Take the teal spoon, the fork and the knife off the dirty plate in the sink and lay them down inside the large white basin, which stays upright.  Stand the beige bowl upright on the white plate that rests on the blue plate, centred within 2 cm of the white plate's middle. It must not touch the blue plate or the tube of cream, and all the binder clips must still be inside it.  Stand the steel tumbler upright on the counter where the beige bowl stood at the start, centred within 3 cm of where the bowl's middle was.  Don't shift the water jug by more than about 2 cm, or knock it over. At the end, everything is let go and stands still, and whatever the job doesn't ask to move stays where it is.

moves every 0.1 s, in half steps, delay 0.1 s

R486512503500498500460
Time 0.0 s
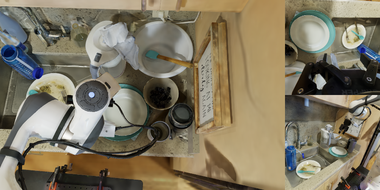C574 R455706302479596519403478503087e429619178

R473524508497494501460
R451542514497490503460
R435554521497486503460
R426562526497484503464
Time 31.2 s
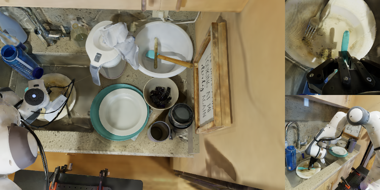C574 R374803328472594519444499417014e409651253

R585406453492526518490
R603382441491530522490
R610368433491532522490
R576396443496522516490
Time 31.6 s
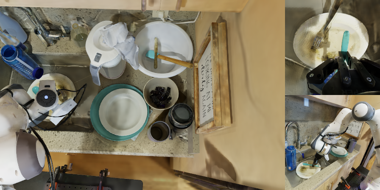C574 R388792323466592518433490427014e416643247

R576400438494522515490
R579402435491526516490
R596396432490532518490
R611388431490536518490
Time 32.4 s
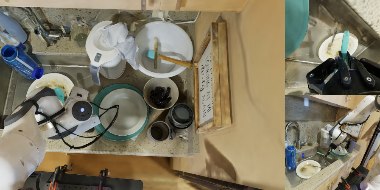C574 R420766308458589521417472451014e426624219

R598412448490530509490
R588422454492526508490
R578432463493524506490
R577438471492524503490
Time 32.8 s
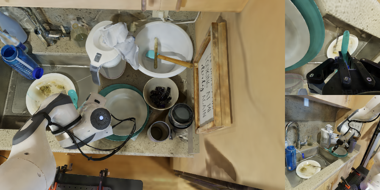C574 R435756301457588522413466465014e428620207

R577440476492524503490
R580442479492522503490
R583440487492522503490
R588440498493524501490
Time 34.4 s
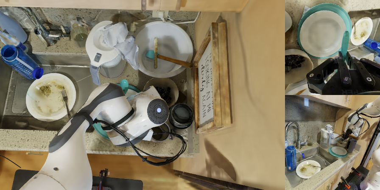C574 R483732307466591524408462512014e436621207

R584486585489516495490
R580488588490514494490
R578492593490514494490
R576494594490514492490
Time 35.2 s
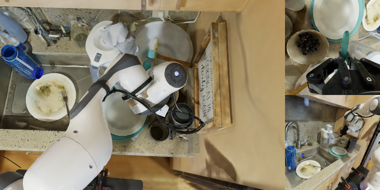C574 R502729329475594522409470529014e445630226

R553512611492510488490
R551516610492510488490
R549522611492512488490
R548528613494514489490
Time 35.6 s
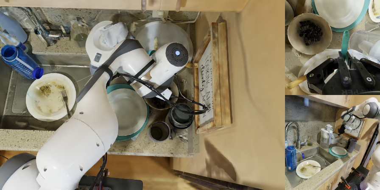C574 R508730342481596520410475535014e449638236

R544532612494514489490
R541544608495516491490
R539554605496518494490
R536560600497520497490
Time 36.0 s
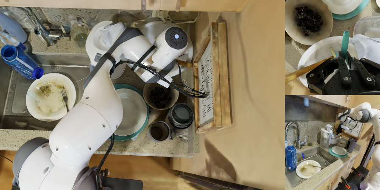C574 R513734353486597520412478542014e452647244

R530572590499522502490
R523578581500522506490
R515578573502522510490
R510560560504518510490
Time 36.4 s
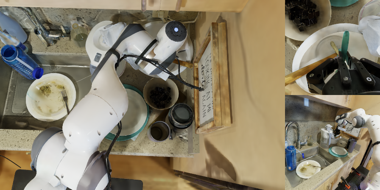C574 R517746363488597519418479554014e456661253

R502550548505514513490
R494542541504512517490
R490536535506510518490
R491532533506510518490
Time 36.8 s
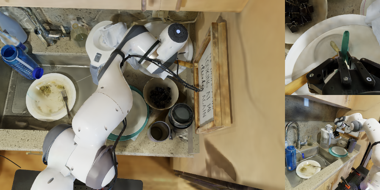C574 R517754366484597519423476559014e459670256

R490528530506508516490
R488524528505506513490
R488520528506506511490
R487520527506506511490
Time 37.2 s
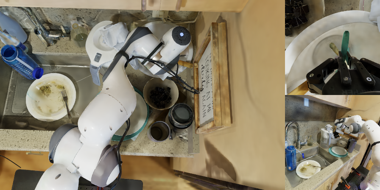C574 R517758367481596520427473562014e461674257

R487518527505506513490
R487518525506504511490
R490512524505502509490
R491506522506502507490
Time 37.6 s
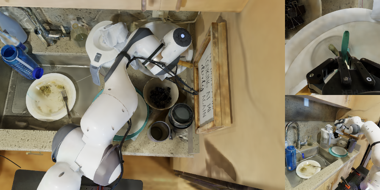C574 R516760368479596520429471564014e462677257

R491502522506502507490
R491500522506502507490
R492500520506500507490
R492500520506500507490
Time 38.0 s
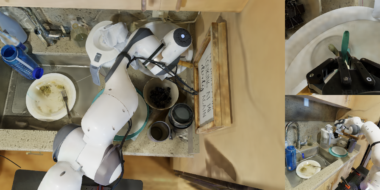C574 R516760368478595520429470564014e462678257

R493502517505500504490
R497502512
R498502506
hold
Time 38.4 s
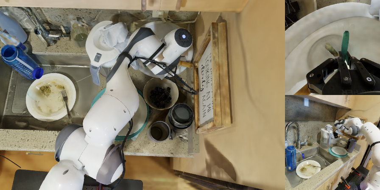C574 R515761371476594522430467563014e463680257

hold
hold
hold
R499498497500500500514
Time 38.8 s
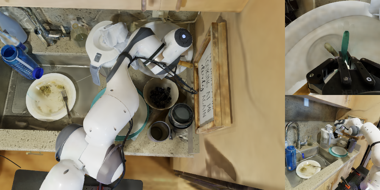C574 R515761371476594523430467563014e463681258

R499498497500500500509
R499498497500500500509
hold
R502450490499496491500
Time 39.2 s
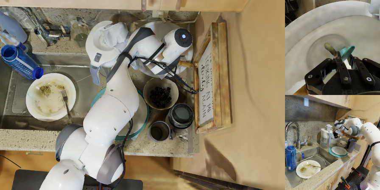C574 R515761371476594523430467563023e463679257

R505404483499490482500
R501368457496482472500
R495352429493476465500
R477370393491470464500
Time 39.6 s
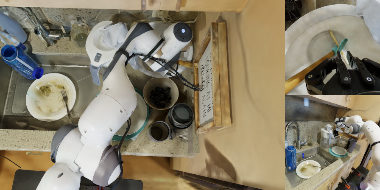C574 R516746370483596523424473559023e459670255

R463396365490466466500
R449436357491470475500
R436468356491472481500
R435490365491476485500
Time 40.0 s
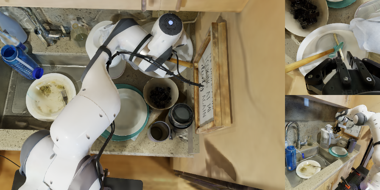C574 R512730357493598519414485548023e450649247

R431502376493478486500
R427504385495478487500
R426504391496478488500
R423506399496478488500
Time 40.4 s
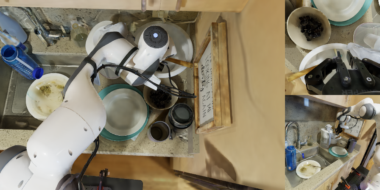C574 R504731345495599515410489542023e443637237

R421508404496480488500
R422510411496480488500
R418516420497480486500
R418518427498478484500
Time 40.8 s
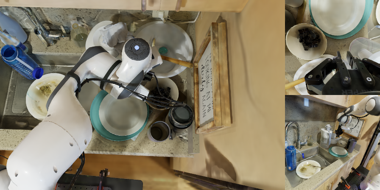C574 R493733334496599512406492534023e437629228

R416520432498480484500
R412522440498480484500
R411522448498482484500
R412522452500482485500
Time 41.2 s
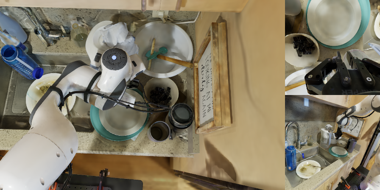C574 R479738326501600509403499524023e433625220

R413526459500484485500
R413528464500482485500
R416528467500482485500
R416530474500482485500
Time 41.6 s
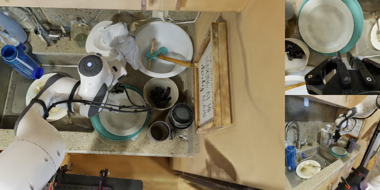C574 R465743321505600507401504516023e430623217

R416532478500482485500
R416534482500482485500
R418536488500482485500
R419538492500482485500
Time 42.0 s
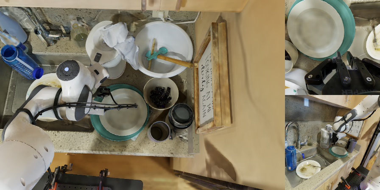C574 R454749319510599505401509509023e427623216

R421542497500482485500
R422548504500482485500
R423554509499482487500
R426556512499482487500
